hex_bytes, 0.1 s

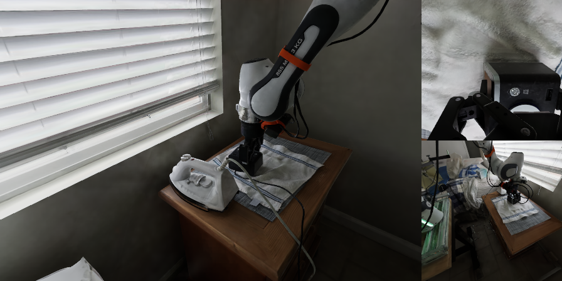R 120 444 634, 0 100 -1, -55 0 -83, 78. Camera 482, -2 48 88, 100 5 0

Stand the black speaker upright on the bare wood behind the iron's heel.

8037FF7D0800800800908
